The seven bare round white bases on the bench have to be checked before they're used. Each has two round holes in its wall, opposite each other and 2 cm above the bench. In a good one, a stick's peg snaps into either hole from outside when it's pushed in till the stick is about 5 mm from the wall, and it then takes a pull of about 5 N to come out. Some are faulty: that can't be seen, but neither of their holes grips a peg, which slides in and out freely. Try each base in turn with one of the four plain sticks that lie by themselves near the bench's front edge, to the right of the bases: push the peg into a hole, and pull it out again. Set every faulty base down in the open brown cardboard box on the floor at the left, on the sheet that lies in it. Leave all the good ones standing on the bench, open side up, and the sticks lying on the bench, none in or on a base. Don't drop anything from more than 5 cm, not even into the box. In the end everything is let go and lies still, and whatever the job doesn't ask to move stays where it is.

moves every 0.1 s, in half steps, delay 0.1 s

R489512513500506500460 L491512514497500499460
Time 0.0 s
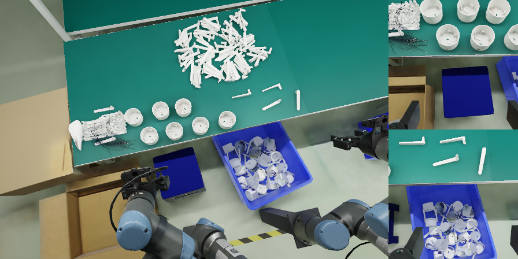C575 R643707298490589545598500521087 L465708260491589545598500520088

R478524526497514499460 L481524528495500498460
R451552556495530498460 L462554564489498497460
R433572577493540499472 L446572586485498494460
R415590596493550499487 L434590609483498493470
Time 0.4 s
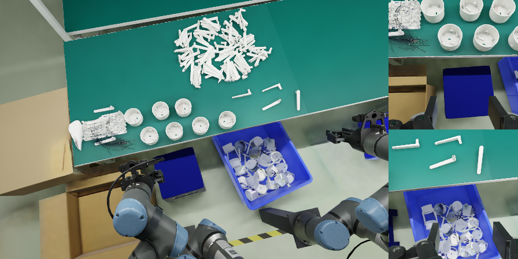C575 R636715306498590544600500506047 L459716270492591540598499521047

R412592598491552500500 L430592611483498493478
R411594600492554502500 L430594615483498493490
R411592600492554502500 L430594615482498492500
R411594600492554502500 L429594616482498492500
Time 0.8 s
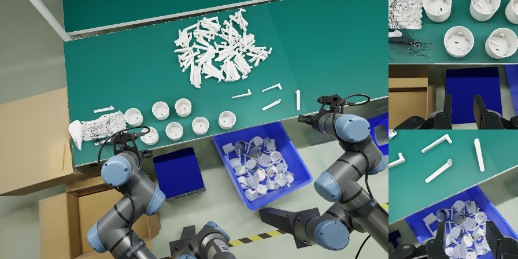C575 R620732324510592538596500473044 L447733290496596529598497522025

R409592601492554502500 L429596616481498494500
R409594601493554504500 L428594614481498494500
R409594601494554506500 L430594615483498493500
R408594600494554506500 L429594613482498492500
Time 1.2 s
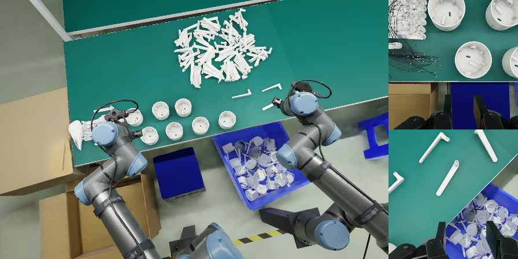C575 R604749343520594528581500442044 L433750311500598518597496524025

R408594600494554506500 L430596615482498492500
R411594600494554506500 L429596613482500492500
R411596600494554506500 L431598612483500493500
R410596599495554507500 L439604601485500494500
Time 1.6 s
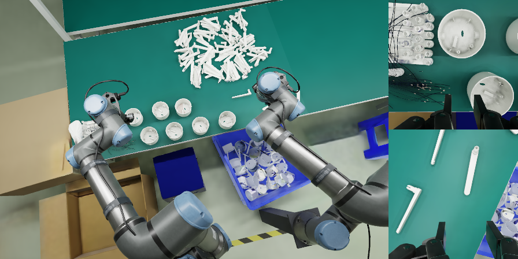C575 R587766361524596517557500418044 L421767331505600507597493525025

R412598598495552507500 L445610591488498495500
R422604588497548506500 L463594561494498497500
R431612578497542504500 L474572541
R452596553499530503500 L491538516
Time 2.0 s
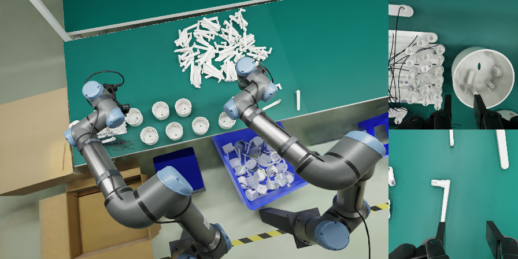C575 R572784377524597507530500404044 L413784344507600502596493526025

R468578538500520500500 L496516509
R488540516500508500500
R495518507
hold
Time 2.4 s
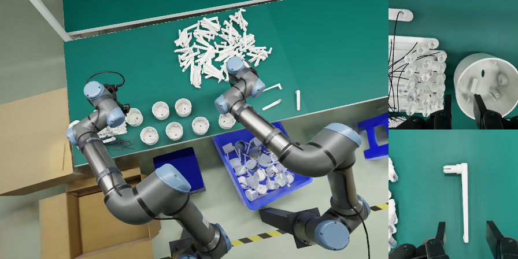C575 R568794382524597505522500402044 L412786345507600502596493526025

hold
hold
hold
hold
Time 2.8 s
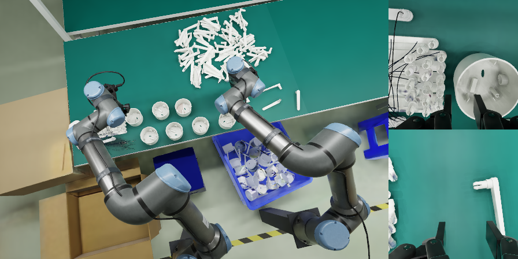C575 R568794382524597505522500402044 L412786345507600502596493526025

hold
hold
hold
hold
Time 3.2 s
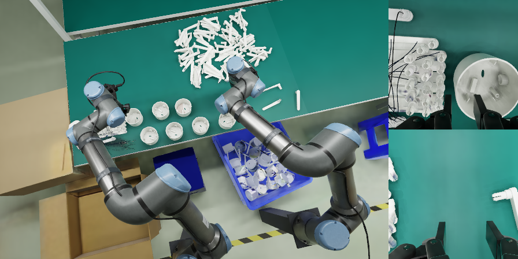C575 R568794382524597505522500402044 L412786345507600502596493526025

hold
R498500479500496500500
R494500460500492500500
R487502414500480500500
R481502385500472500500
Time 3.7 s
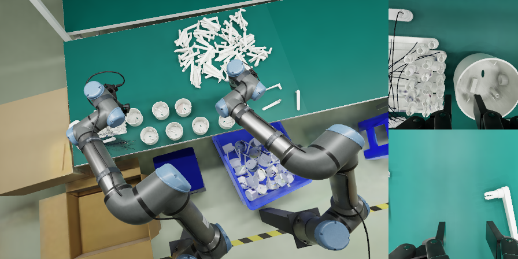C575 R568794375524597506526500403044 L412786345507600502596493526025

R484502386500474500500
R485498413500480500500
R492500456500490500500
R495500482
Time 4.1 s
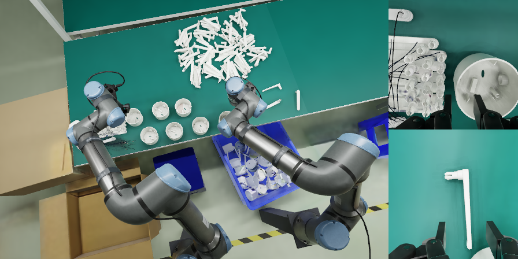C575 R565794358523597509539500408044 L412786345507600502596493526025

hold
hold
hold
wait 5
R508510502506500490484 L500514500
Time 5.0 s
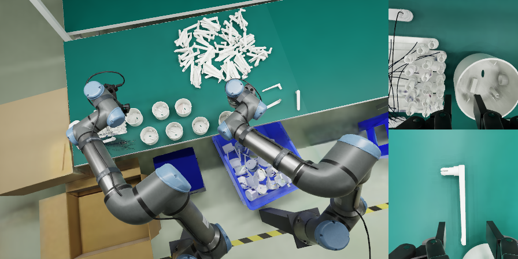C575 R565794358523597509539500408044 L412786345507600502596493526025

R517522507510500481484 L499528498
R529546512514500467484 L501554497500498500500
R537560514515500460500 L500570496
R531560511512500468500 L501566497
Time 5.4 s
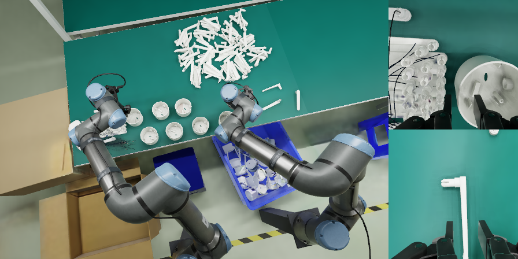C575 R570801360539591516539500408028 L412793345507600502596493527025

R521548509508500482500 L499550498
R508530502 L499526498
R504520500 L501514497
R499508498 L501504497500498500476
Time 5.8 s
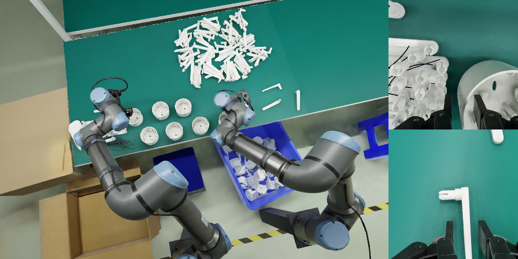C575 R573807361546587520539500408028 L412800345507600502596493527025

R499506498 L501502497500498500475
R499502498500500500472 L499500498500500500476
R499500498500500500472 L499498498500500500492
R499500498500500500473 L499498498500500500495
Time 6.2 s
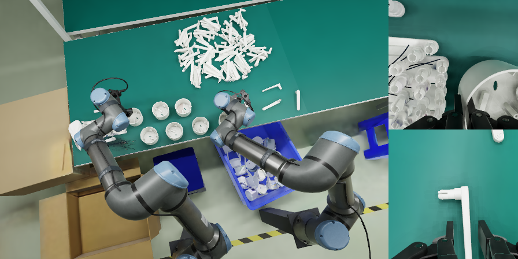C575 R573808361546587520539500408012 L412800345507600502596493527006

R499500498500500500488 L499498498500498500495
R499500498500500500493 L499498498500500500495
R499500498500500500493
R499500498500500500493
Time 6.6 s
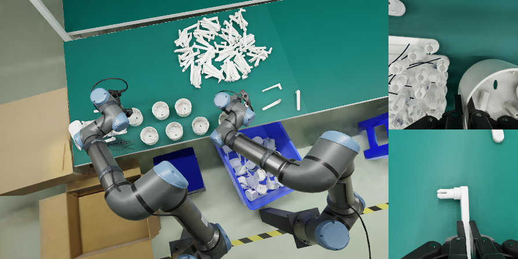C575 R573808361546587520539500408007 L412800345507600502596493527006

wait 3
R498480501 L507480501
R498458501500496500493 L513462502500498500495
R496418509500484500493 L539424509500492500495
R493392513500472500493 L559400513500488500495
R488408525500448500493 L599404519500482500495
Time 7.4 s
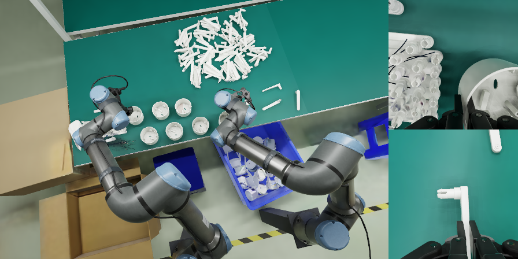C575 R572796362544587523547500412007 L418789345507600502595493531006

R483436532500430500493 L622430523500480500495
R480476543500410500493 L649468527500476500495
R476488545500404500493 L657488526500474500495
R477506546500400500493 L663500528500472500495
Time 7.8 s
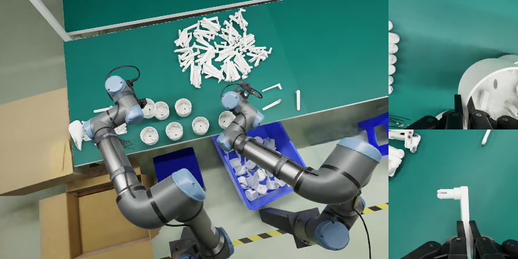C575 R568789369527587541584499446007 L442780349507600502589493544006

R477512546500400500493 L664500530500472500495
R477520546501400502493 L664498530500472500495
R478528544500400500493 L664500530503472501495
R478530544500400500493 L663500528503472501495
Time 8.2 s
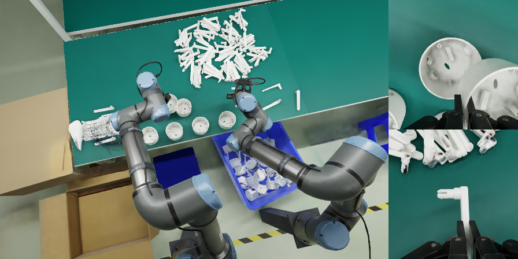C575 R564792377497587550600500506007 L472780355506600504580493559006

R477532542500398500493 L663500528500472500495
R476530545500400500493 L661502529500472500495
R477530542500402500493 L660506532500472500495
R483532536502420499493 L652534529500474500495
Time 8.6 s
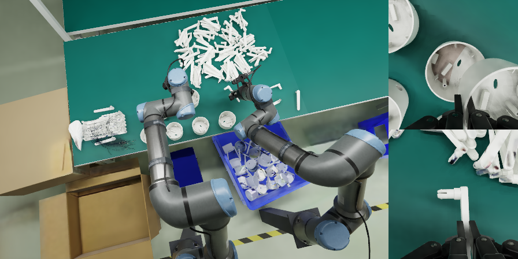C575 R559798384468587538577500564007 L501780359505600505568493573006

R487536527501436502493 L645554528500474500495
R492532515500466500493 L624580524500478500495
R498524508500484500493 L612588521500482500495
R501512502 L572578516500488500495
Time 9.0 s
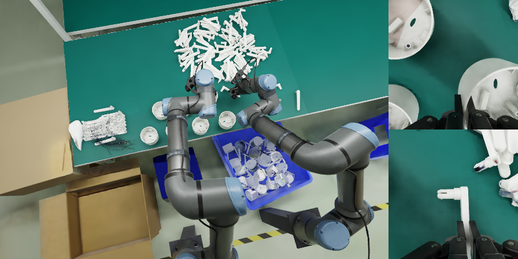C575 R557803387459587527555500583007 L525791364504600506557493582006

R501506502 L546560509500492500495
R500502500 L516534505
R498502496 L509524500
R497502495 L504510503500500500516
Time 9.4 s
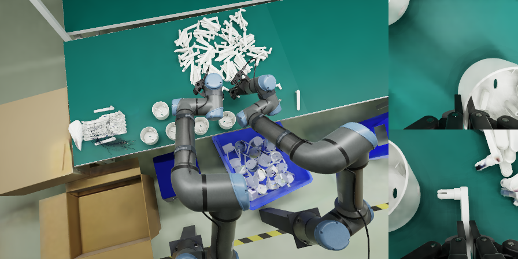C575 R557804387459587527555500583007 L530799365504600506554493584006

R494500494 L505508504498500501516
R496496497 L507506508498500501516
R497496499 L507504510
R500494500 L506504506
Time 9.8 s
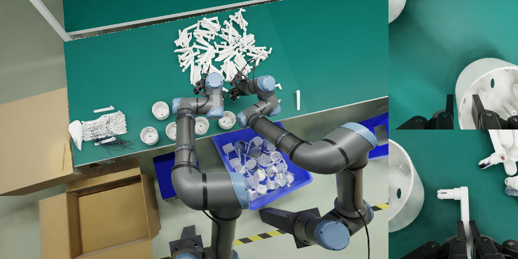C575 R557805386459587527555500584007 L531799366504600506554493584021

R500496500 L504504503
L502506499
L502506499
L502504499
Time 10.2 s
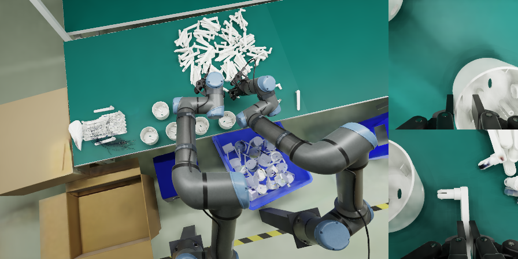C575 R557804387459587527555500583007 L531799366504600506554493584021

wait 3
R497498499
R496498500500498500493
R493498499500494500493
R490498499500492500493
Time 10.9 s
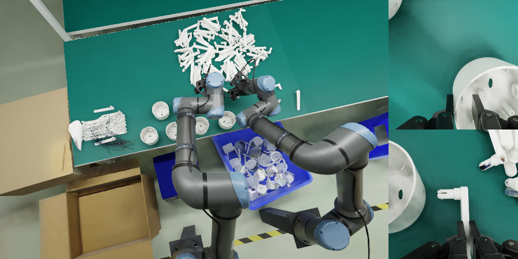C575 R556804386458587527555500584007 L531800366504600506554493584021

R487502493500494500493
R485504490500496500493
R481504478
R482502471
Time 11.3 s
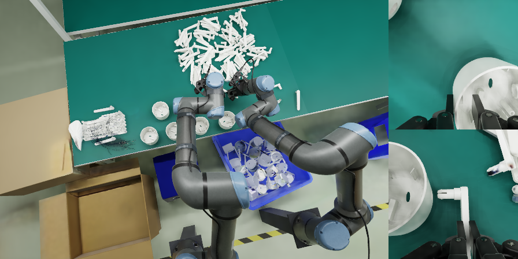C575 R554804385457587526551500586007 L531800366504600506554493584021

R480500468
R481500469
R486500478
R489500483
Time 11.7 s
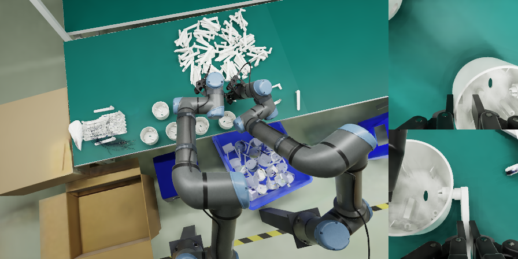C575 R550804379458587526551500586007 L531800366503600506554494584021

R494498494
R494500494
R495500496
R495500496
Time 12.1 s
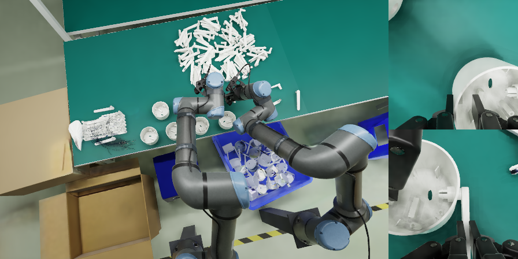C575 R550804379458587526552499586007 L531800366503600505554494584021

R495500496
R495500496
R495500496
R494500497
R494500497
R495500496
R495500496
R495500496
R494500497
R496500502
R501500506
R509500520
R518504529
R524504540
R525504539
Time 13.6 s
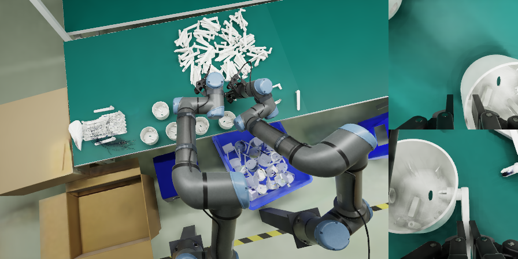C575 R552803383457587526551500586007 L531800366504600506554493584021

R523504535
R519504526
R510504515
R505504509
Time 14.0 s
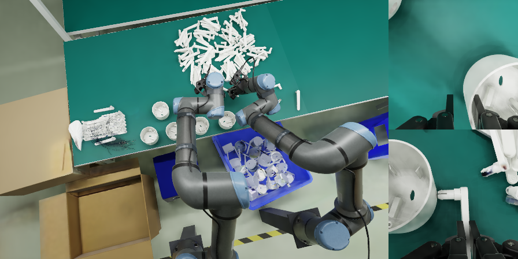C575 R556803388457587526551500586007 L531800366504600506554493584021

R501506502
R500504500
R502504499
R502504499
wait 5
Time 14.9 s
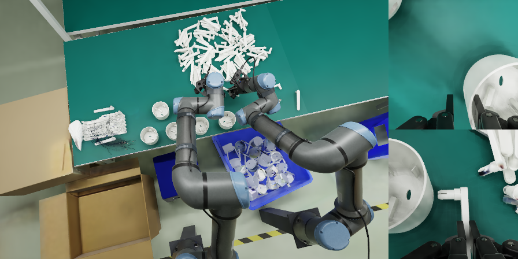C575 R556804388457587526551500586007 L531800366504600505554493584021

L502500504502500499480
L504500507502500499480
L503494510500502500480
L502492508498502501495
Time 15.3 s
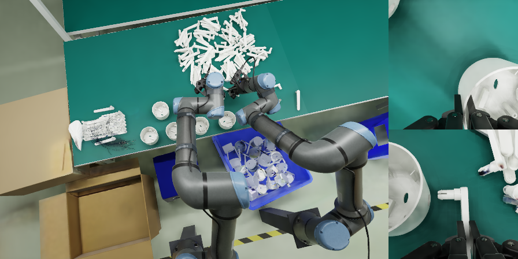C575 R556804388457587526551500586007 L532799367504600506554493584006

L477466499500506500495
L454444491500508500495
L410416481500514500495
L388408479500518500495
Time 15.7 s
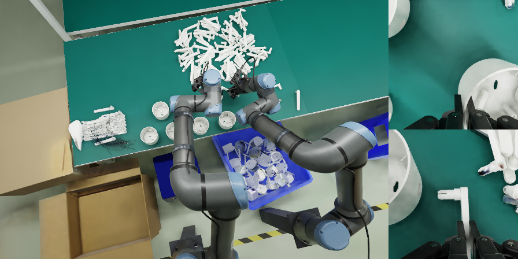C575 R556804388457587526551500586007 L525791366504600505558494581006

L363422474502524499495
L357444471502524499495
L346474467500526500495
L341486467500526500495
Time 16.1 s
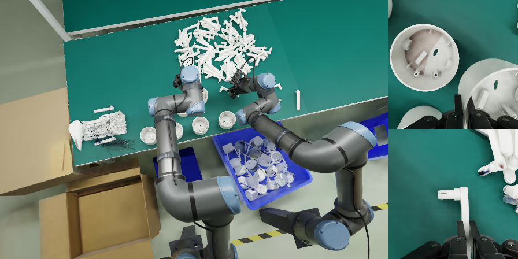C575 R556804388457587526551500586007 L499780361505600505570493571006

L340496468500528500495
L340496468502528499495
L339496467500528500495
L339498467500528500495
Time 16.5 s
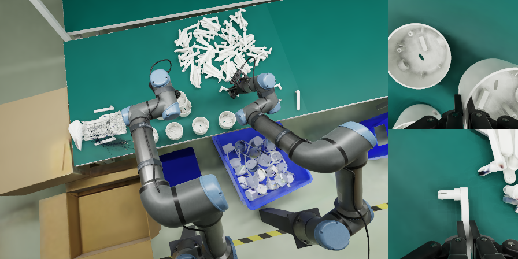C575 R556804388457587526551500586007 L469780356506600504581493558006

L338496469500528500495
L338498469502528499495
L341504470500528500495
L342508469500528500495
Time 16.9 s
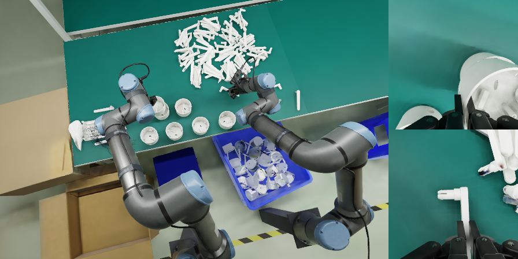C575 R556804388457587526551500586007 L440780350507600503590493543006

L357538475500524500495
L374562477500522500495
L410588485500514500495
L434590488500512500495
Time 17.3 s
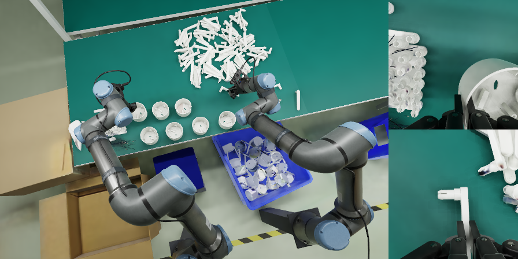C575 R556804388457587526551500586007 L417789346507600502595493530006

L467570493
L484548495
L497520499500500500520
L500510500500500500520
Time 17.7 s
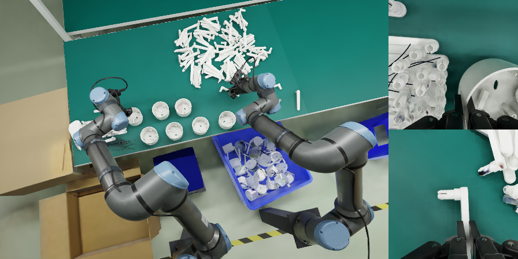C575 R556804388457587526551500586007 L412799345507600502596493527006

L500502500500500500520
L500502500500500500508
hold
hold
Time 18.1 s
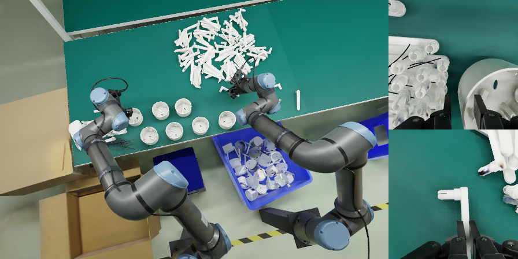C575 R556804388457587526551500586007 L412799345507600502596493527025

hold
L502484499
L502466499
L522438502500492500500
L538420507503484501500
L588436511501464502500
L624460515500450500500
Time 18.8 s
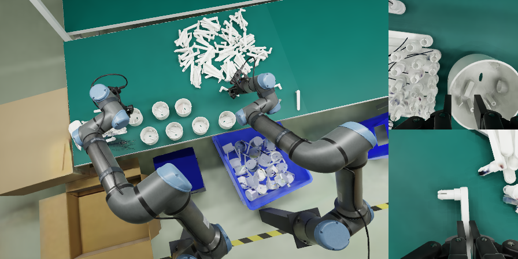C575 R556804388457587526551500586007 L419789345507600503593493536025

L654484519500438500500
L654486519502436499500
L628492515500448500500
L600492512500460500500
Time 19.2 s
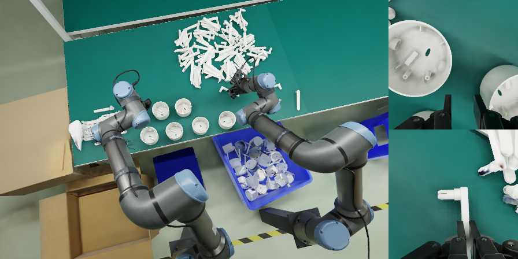C575 R556804388457587526551500586007 L446787348506600504572493569025

L551494506501480502500
L525494505503490501500
L503494501
L501494502
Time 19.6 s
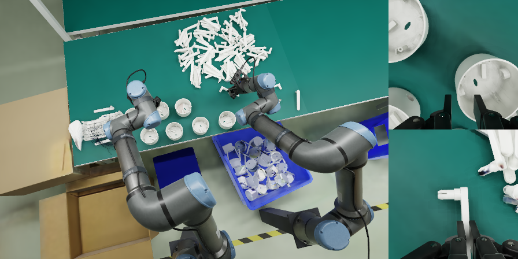C575 R556804388457587526551500586007 L452787349505600505566493575025

L500494500
L501494502
L501494502
L501496502
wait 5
L504502498500486500500
L506504494500474500500
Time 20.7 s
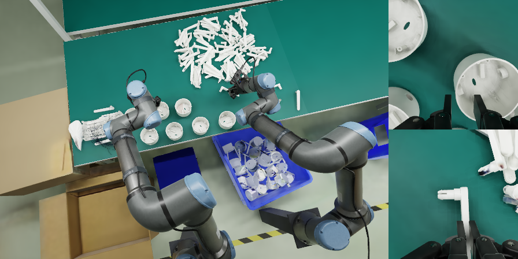C575 R556804388457587526551500586007 L453786349505600506565493576025

L513516491500454500500
L517528486498444501500
L515550490498452501500
L510564493500470500500
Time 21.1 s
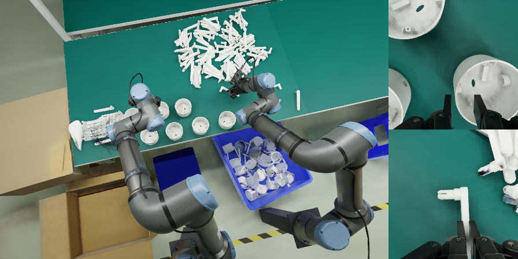C575 R556804388457587526551500586007 L455789348503600507542493590025

L503564496500490500500
L503554496
L501530497
L501518497
